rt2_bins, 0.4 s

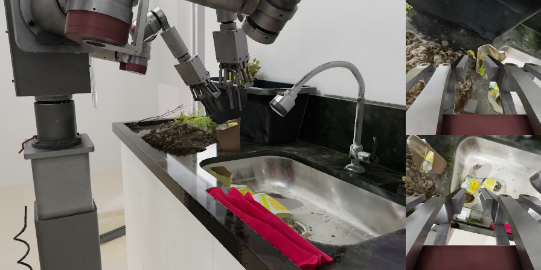R 403 -192 182, 20 6 -98, 24 -97 -1, 28. L 449 35 129, 54 1 -84, 30 -93 19, 30. Camera -83 -1011 326, 41 88 -24, 91 -42 0

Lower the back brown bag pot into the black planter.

0 128 128 128 128 128 128 167 128 125 125 129 126 130 168
